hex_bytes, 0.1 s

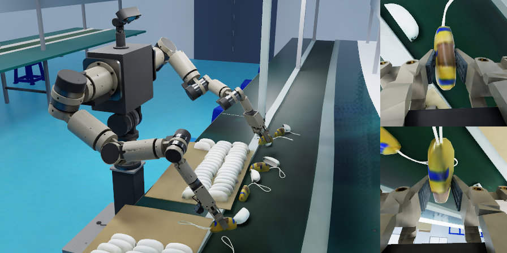R 110 797 1221, 52 85 6, -27 10 96, 27. L 388 799 1999, 48 85 20, 56 -13 -82, 27. Camera 861, 0 34 94, 100 0 0

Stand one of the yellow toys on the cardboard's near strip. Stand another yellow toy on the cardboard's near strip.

800800800800800800FFF7B382E7D47AC7B18B5FFF
